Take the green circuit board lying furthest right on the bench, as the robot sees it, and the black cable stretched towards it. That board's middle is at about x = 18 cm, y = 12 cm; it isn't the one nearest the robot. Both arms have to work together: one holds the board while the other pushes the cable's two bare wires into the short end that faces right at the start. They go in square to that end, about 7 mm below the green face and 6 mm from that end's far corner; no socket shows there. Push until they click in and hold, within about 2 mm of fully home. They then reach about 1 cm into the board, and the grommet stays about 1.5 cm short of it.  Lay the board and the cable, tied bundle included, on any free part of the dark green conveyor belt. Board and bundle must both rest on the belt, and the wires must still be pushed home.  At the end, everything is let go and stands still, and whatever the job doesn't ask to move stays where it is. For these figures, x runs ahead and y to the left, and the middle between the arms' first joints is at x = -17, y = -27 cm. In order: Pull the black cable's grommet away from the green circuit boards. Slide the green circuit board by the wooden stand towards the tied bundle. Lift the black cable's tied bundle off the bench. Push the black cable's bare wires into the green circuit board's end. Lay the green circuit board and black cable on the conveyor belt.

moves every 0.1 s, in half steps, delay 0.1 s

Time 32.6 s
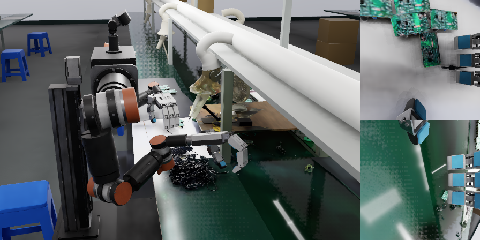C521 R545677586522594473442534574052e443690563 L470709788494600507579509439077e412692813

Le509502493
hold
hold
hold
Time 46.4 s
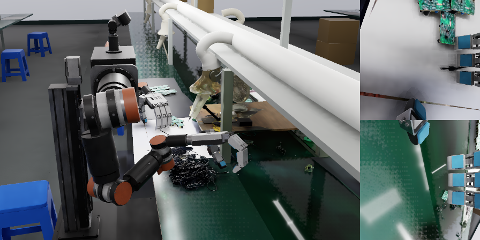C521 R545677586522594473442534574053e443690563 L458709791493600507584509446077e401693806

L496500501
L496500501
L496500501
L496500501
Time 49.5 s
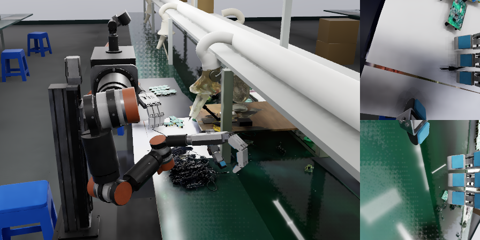C521 R545677586522594473442534574053e443690563 L447709793493600507585510448078e388690808

L483500508
L487500506
L487500506500498500500e473488508
L485500508e468486510
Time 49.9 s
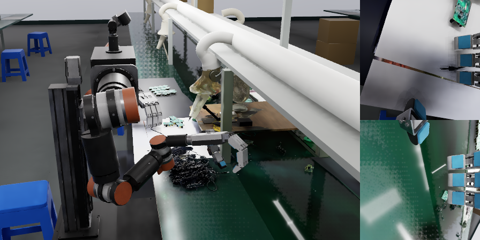C521 R545677586522594473442534574053e443690563 L444709794493600506585510448078e386690808

L481502509500498502500
L487500508
L487500508
L485500508500498500500
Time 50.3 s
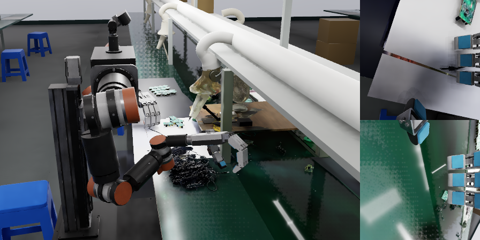C521 R545677586522594473442534574053e443690563 L441709796492600506586510450078e381688809

L483500510e469484508
L487500508500498500500e468482512
L485502506
L485500508500498500500
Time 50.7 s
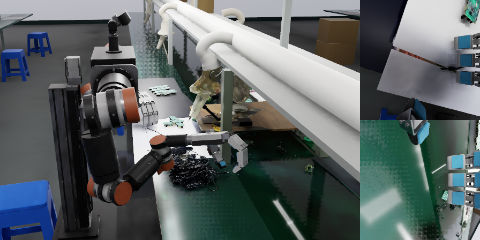C521 R545677586522594473442534574053e443690563 L438709798493600506587510451078e376685811

L484500510
L487500508
L487500508500496500500e472482510
L485500508e466478511
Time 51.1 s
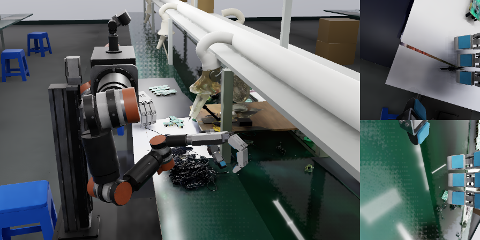C521 R545677586522594473442534574053e443690563 L435709800493600506587510452078e374684811

L481500507
L487500508
L487500508500498500500
L485500508e473480506
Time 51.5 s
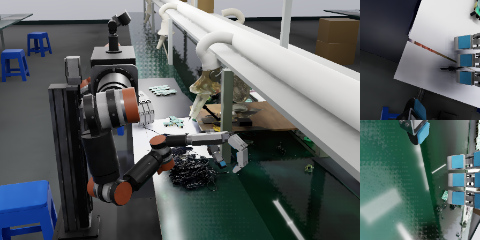C521 R545677586522594473442534574053e443690563 L432709801493600506588509453078e369681812

L483502508500498502500e470476510
L483502506
L487500506500498500500
L489500507
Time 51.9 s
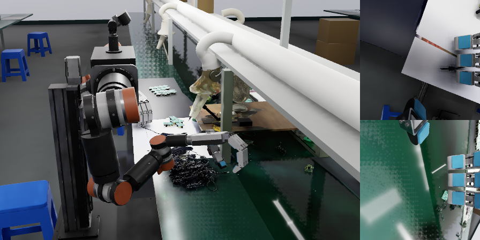C521 R545677586522594473442534574053e443690563 L428709803492600506589510454078e365677813

L489500507e479480509
L489500507500498500500e476476511
L487500504
L494500503
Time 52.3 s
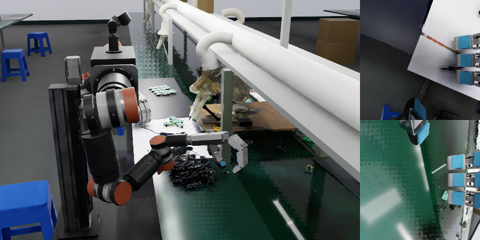C521 R545677586522594473442534574053e443690563 L426709804492600506589509456078e361674814

L494500503
L493500505500498500500e483482508
L493500505e480478511
L492500501
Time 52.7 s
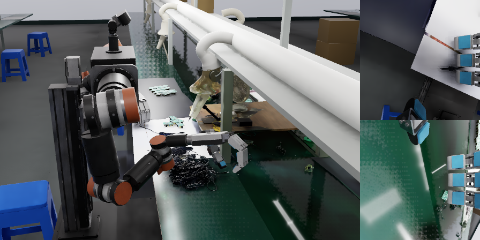C521 R545677586522594473442534574053e443690563 L425709805493600506590509456078e359672815

L494500501
L495500503
L495500503
L496500501e486482510
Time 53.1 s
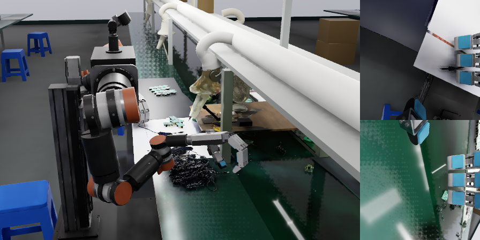C521 R545677586522594473442534574053e443690563 L424709806492600506590510456078e358670815

L496500501e484480510
L494500501500498502500
L498500502
L496500501
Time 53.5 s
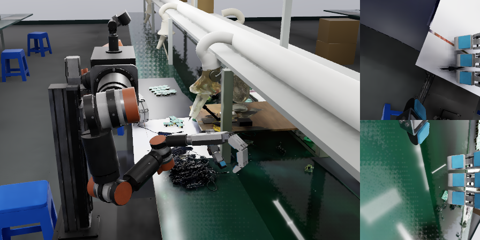C521 R545677586522594473442534574053e443690563 L423709806492600506590510457078e356668817

L495500503e491486509
L495500503e490484511
L494500501
L496500501
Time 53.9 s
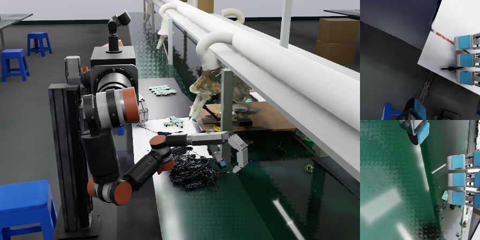C521 R545677586522594473442534574053e443690563 L422709807492599506590510458078e354666818

hold
hold
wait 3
L504500501
L510500499
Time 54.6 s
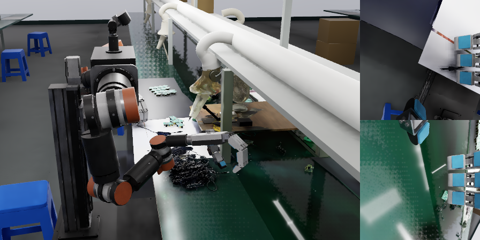C521 R545677586522594473442534574053e443690563 L422709807492599506590510458078e354666818

L517498492498504500500
L522498489498508498500
L524494487500510498500
L522490485500510500500
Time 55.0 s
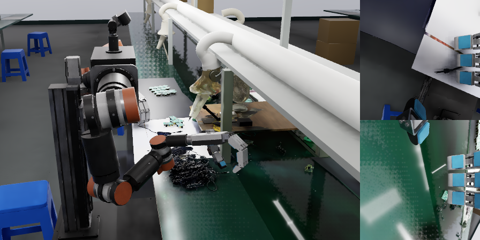C521 R545677586522594473442534574053e443690563 L426709805493600506588509454078e357667820

L520490485500510500500
L520490487500512500500
L522490487500512500500
L520490489500510500500
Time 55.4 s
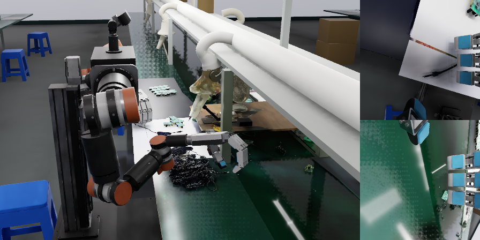C521 R545677586522594473442534574053e443690563 L430706802493600506584509447078e361669825

L517490490500510498500
L515490492500510498500
L515492492500508500491
L515492492500508500491
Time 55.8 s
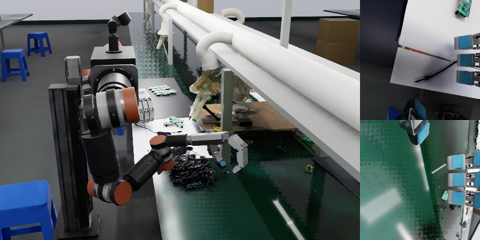C521 R545677586522594473442534574053e443690563 L434704800494600506581509441074e366670829

L513492494500508500500
L511494495
L509496495500504500500e533536480
L511496495500506498500e538540477
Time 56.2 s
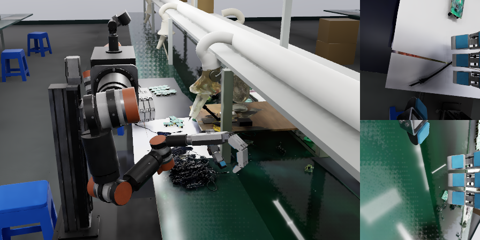C521 R545677586522594473442534574053e443690563 L436703799493600507578509438066e370672831

L513494496
L508496497500504500500
L508496497
L506496497e526522487
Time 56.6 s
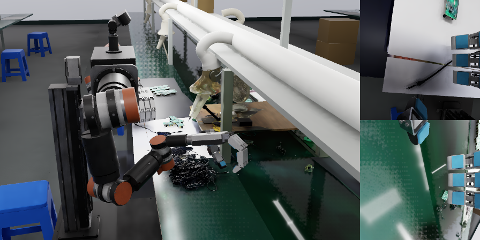C521 R545677586522594473442534574053e443690563 L438702798494600507576509435067e376678829

L506498497500502498500e526522485
L508498497
L506496499500502500500
L504498499
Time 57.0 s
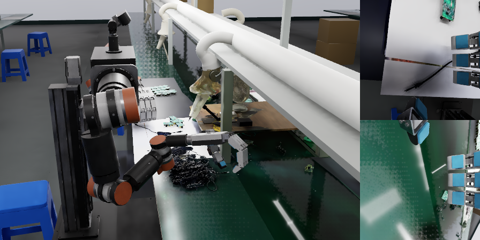C521 R545677586522594473442534574053e443690563 L439702798495600507575509434067e380681827

L504498499500504500500
L505498497e521512493
L504498499e522514489
L506498499500502500500
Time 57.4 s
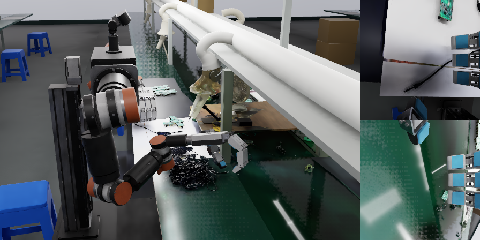C521 R545677586522594473442534574053e443690563 L439701797494600507573509432067e383682826

L504498499
L504498499
L505498497500502500500
L503498496e519512491
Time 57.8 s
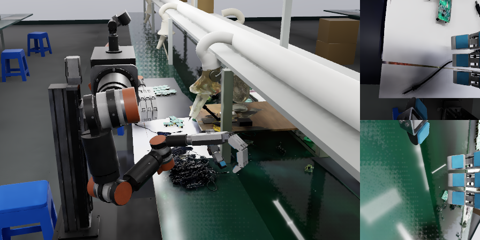C521 R545677586522594473442534574053e443690563 L440701797494600507573509432067e385683826

L502498498e518512488
L504498501
hold
hold
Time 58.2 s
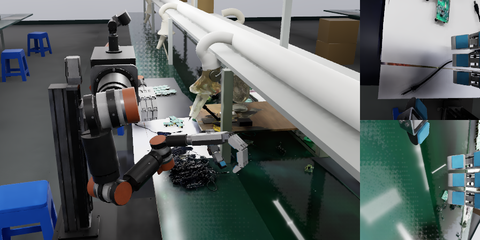C521 R545677586522594473442534574053e443690563 L441700797494600507572509431067e388685825

hold
R501500506500494502500 L506498497501506496500
R500502514500490502500 L515498496501510492500
R501502522500486500500 L521496497501514490500
R502504527500482500500 L523494495500516488500
R500504526502480502500 L525494493500516488500
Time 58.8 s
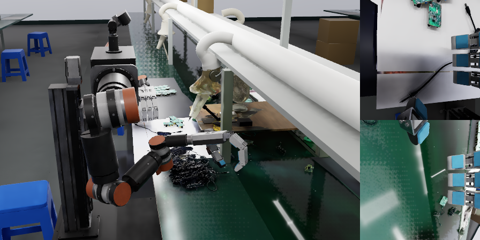C521 R546677590523594475436534569053e443690560 L444700796501600508567505426067e392685827

R500502518500486502500 L517496494499512492500
R502502518500486500500 L519496497501512490496
R503504525502482502500e489498488 L523496495502514488500
R501504524500482502500e489498488 L525496495500516488500
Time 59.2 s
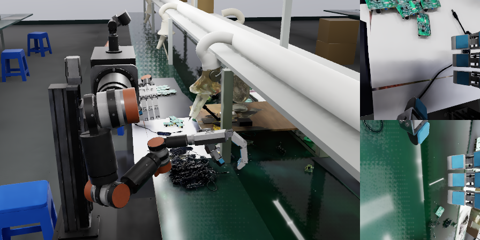C521 R546678595525594479427533560053e442689556 L449699795510599508559500419066e398686829

R501504522500484500500 L523496495499514490500
R503504523500484500500 L525496495501514490500
R503502523500484502500 L527498496501514490500
R501502522500482502500 L527498496501516490500
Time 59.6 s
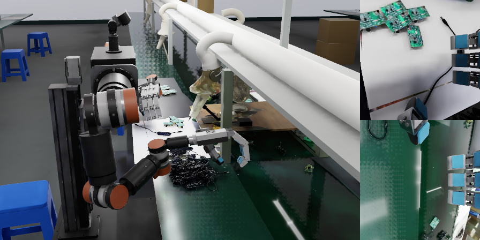C521 R546678601527595483420532550053e441688552 L454698794519598506549496413064e406685831

R501502524502482500500 L527496496501516490500
R502502514500490500500e494500499 L518496498501508494500
R502502512500490502500e496502501 L518498498503508494500
R501504520502486502500 L525498497503514490500
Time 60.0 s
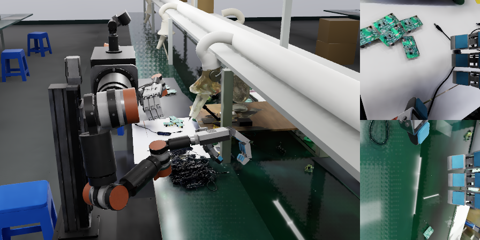C521 R547679605528595486414531541053e442687549 L459698793525597506541495409064e412684833

R501502520500484500500 L529498496501516490500e531484522
R501502520500484500500 L527498496501514490500e529482524
R502502514500490500500 L518498498503510494500
R500502516500490502500 L520498499503510494500
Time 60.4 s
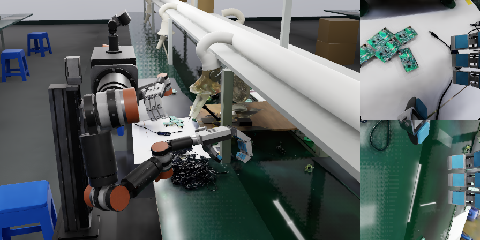C521 R547679610528595490410530532053e443686546 L464697792532595504531494405065e419682836

R495502524500484502500 L525498497501514492500
R492502525500484500500 L529498496501514490500
R493504523500484500500e499498492 L529498496503514490500e530478518
R494502517500488500500 L521498497501510494500e519478523
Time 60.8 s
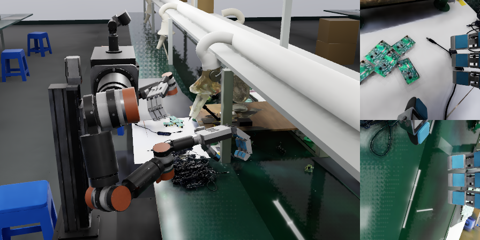C521 R546680614528596493407529523053e445685543 L469697792538593502522493403065e425680837

R490502515500492502500 L516498500501508496500
R483502520500490502500 L520500499501510494500
R483502522500488500500 L522500499501510492500
R483502520500488500500 L522498499501510492500e520480515
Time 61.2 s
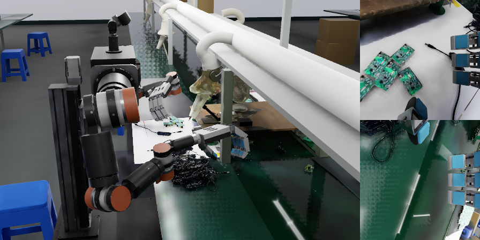C521 R543680618528596495405529515053e445685542 L473697791542591500514493401065e430677839

R481502518500488500500 L522500499501510492500e520476519
R481502520500488500500 L520500501501510494500
R488502513500494502500 L514500500501506496500
R488502514500494502500 L516500500501506496500
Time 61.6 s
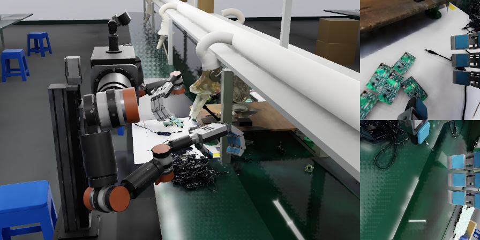C521 R539681623528596498404528506053e444684540 L478697791547588497506493400065e435673841

R483502518500490500500 L520502501501508494500e518480513
R481502520500488500500 L524502501499508492500e518476517
R481502518500490500500 L522502503501508494500
R479502519500490500500 L522500501501508494500
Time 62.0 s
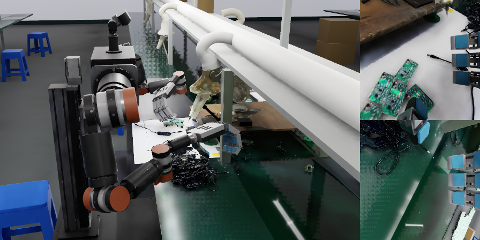C521 R536681627528596500404528499053e444683539 L483698791551586494500493400065e439670843

R479502519500490502500 L524500501499508492500
R481502518500490502500 L522502501499508494500e519476511
R483502518500490500500 L520502501501508494500e518472515
R481502518500490500500 L520502503501508494500
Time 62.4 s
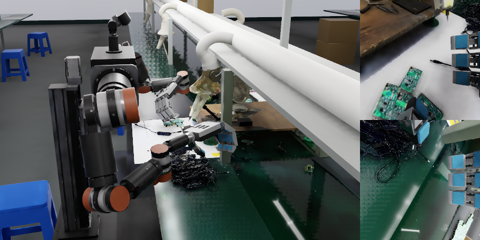C521 R531681631527596502404527491053e444683539 L488698791556583490494493400065e444667843

R481502520500490500500 L522502501499508494500
R481502520500490500500 L522502501499506494500
R481502520500490500500 L520500501501506494500e519476509
R481502520500488502500 L520500501501508494500e519472511
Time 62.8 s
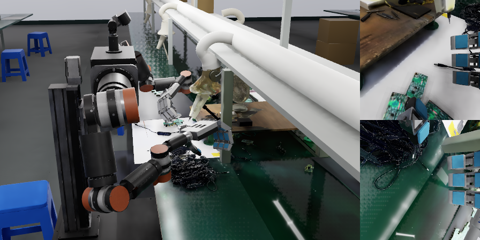C521 R527682635527596504405527484053e444683539 L492699791559580487488493401065e448664842

R481502518500490502500 L520502505501508494500
R481502518498490500500 L514502502
R481502520500490500500 L510500499500502498500
R481502520500490500500 L508500499500504498500e509480509
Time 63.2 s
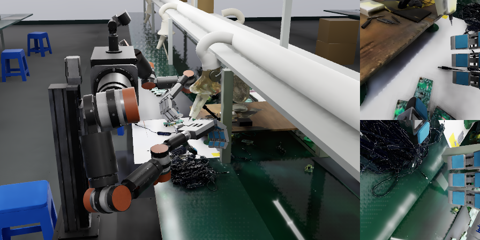C521 R523682639526596506407526476053e446682538 L496699792561578485483494402065e451661843

R481502520500490500500 L508500501e509476511
R481502520500490500500 L508500503500502498500
R483502520500490500500e517496496 L508500501499504496500
R483502520498490500500e519494495 L508502501
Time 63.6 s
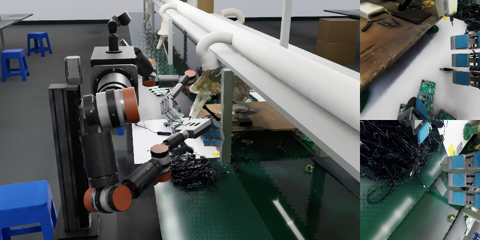C521 R519683644525597508409526469053e447683538 L497699792562576483481494402065e453658844

R486502516496490497500 L504500501
R481502522498490502500 Le500482512
R483504522498492500500 Le500480514
R483504522498490498500e518498500
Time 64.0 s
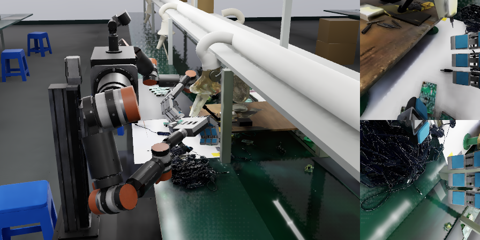C521 R515683648525597508411526462053e451681537 L498699792562576482480493402065e454656844

R483504522498490500500e527494498
R485504520496490497500
R483502520496492497500
R485502520496492497500
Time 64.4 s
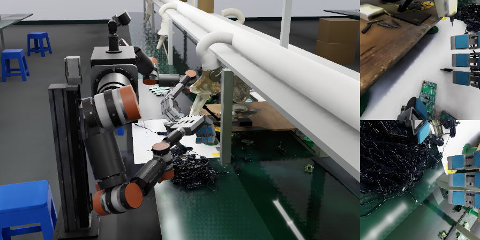C521 R512684653525596508414526456053e456681538 L498699792562576482480493402065e454655845

R485504522496490497500 Le501484510
R485504522496490497500 Le501482510
R485504522496492499500
R485504522496492499500
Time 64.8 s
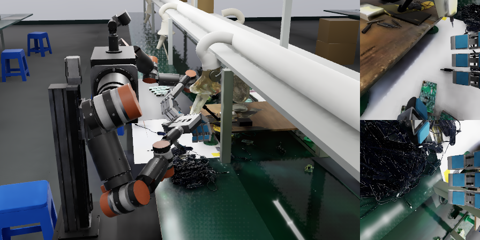C521 R508685657526596507418526449053e462679538 L498699792562576482480493402065e454653846

R485504522496490497500
R485504522496490497500
R490502515
R492502513498496498500
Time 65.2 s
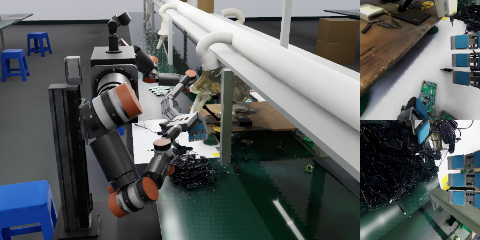C521 R505686662526596506422525443053e469677540 L498699792562576482480493402065e454653846

R490502517496494497500 Le501486506
R488502516496494497500 Le501484508
R488502514496494497500
R490502515498494500500
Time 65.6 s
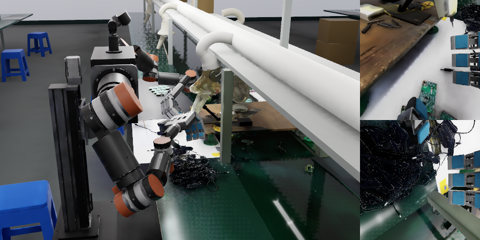C521 R503686665528596505424525440053e474676541 L498699792562576482480493402065e454652847

R492502513498494500500
R492502511
R492502511498496498500
R493502509
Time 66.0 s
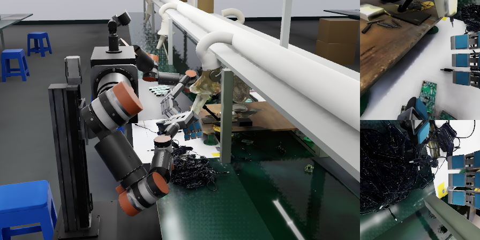C521 R501687668528596505427525437053e477675543 L498699792562576482480493402065e454651847

R495502507498496500500
R495502507
R495500507
R495500507498498500500 Le501488504
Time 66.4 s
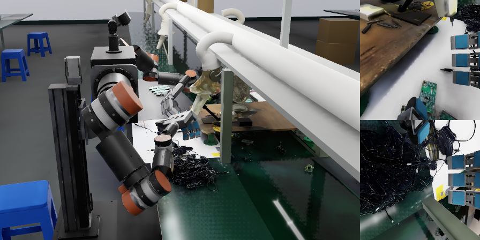C521 R500687669528596504428524435053e479674544 L498699792562576482480493402065e454651848

R495500505 Le501488504
R497500506500496498500e501502504
R497502506
hold
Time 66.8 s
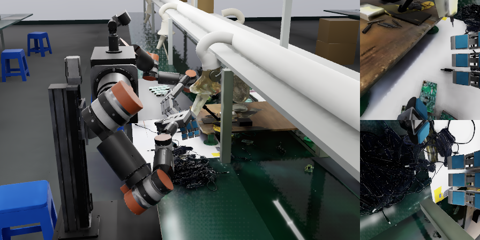C521 R499687671529596504430524433053e481674545 L498699792562576482480493402065e454650848

R497500504
R497500504498498500500
R495500503
R497500504
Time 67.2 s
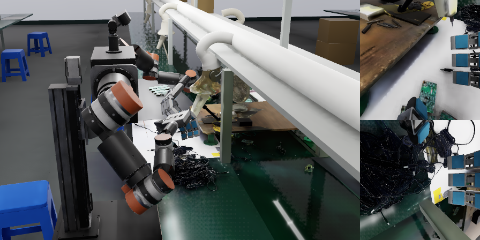C521 R499687671529596504430524433053e482673546 L498699792562576482480493402065e454650848

R497502504
R497502504498498500500
R497500504
R497500504e499502504
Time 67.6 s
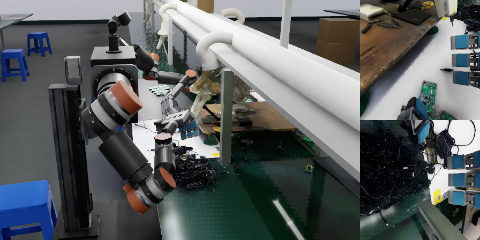C521 R498688672529596504431524432053e483673547 L498699792562576482480493402065e454650848

R497502504500498500500e495504503
Le501490504
Le501490504
hold
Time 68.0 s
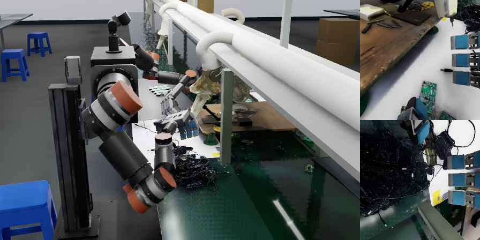C521 R498688673529596504432523431053e483673547 L498699792562576482480493402065e454649849

hold
hold
hold
hold
